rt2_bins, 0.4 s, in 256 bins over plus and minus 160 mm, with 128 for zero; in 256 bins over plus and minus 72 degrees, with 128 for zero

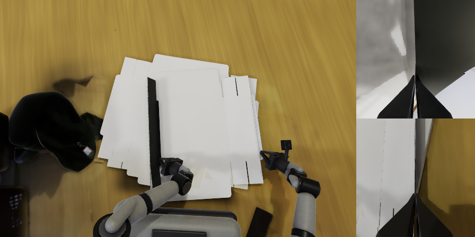R 455 -385 53, 49 45 -75, 10 -88 -46, 2. L 404 92 46, 34 70 -63, -8 69 72, 2. Camera 417 14 970, 20 1 -98, 4 -100 0

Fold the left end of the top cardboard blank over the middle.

0 128 126 128 127 128 128 176 128 128 128 129 128 128 107
